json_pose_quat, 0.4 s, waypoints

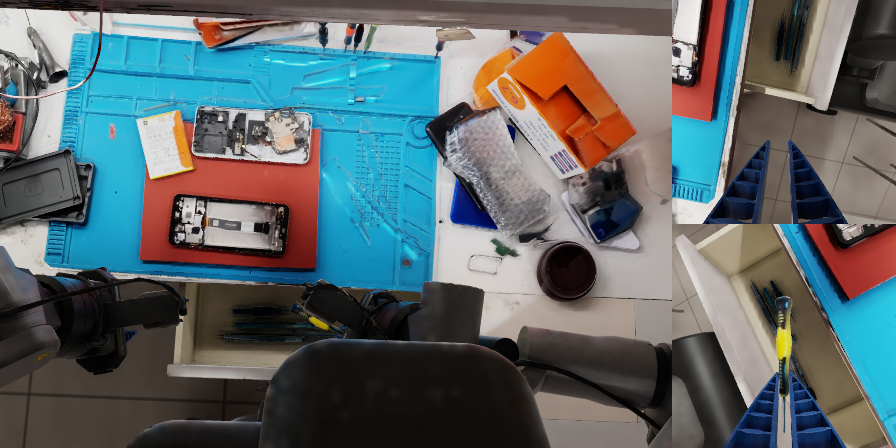R 173 -4 20, 6 39 -92, 90 -42 -12, 9. L 174 281 66, 3 -21 -98, -98 -22 1, 18. Camera 138 7 1120, 17 1 -99, 4 -100 0
{"right": {"position": [0.173, -0.004, 0.020], "rotation": [0.154, -0.834, -0.514, -0.129], "gripper": 0.009}, "left": {"position": [0.174, 0.281, 0.066], "rotation": [0.070, 0.777, -0.621, 0.078], "gripper": 0.018}}

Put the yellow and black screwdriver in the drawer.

{"right": {"position": [0.169, -0.027, -0.073], "rotation": [0.081, -0.725, -0.678, -0.089], "gripper": 0.000}, "left": {"position": [0.174, 0.280, 0.066]}}
